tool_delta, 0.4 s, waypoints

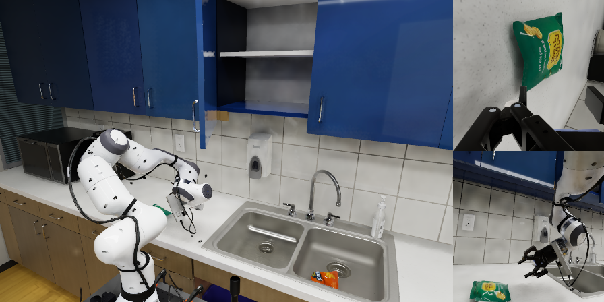R -300 734 1365, -62 54 57, -43 -84 33, 66. Camera 837, 0 29 96, 100 0 0

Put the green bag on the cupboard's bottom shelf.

R508506530495508499499
